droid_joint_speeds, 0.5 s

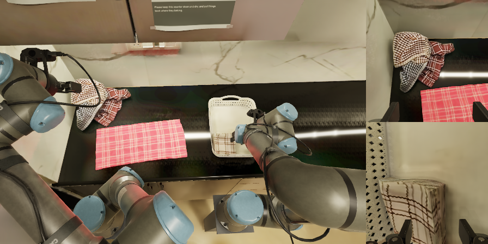R joints -98 -87 -140 -47 117 -6, 324 -341 59, 2 44 -90, -5 -90 -44, 61. L joints -45 -54 -109 -85 71 41, 378 344 428, 50 1 -87, 1 -100 0, 88. Camera -98 -40 1024, 49 -3 -87, -4 -100 1

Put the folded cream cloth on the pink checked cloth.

[0.06, -0.09, -0.08, 0.20, 0.00, 0.06, 0.31, 0.00, 0.00, 0.00, 0.00, 0.00, 0.00, 0.00]
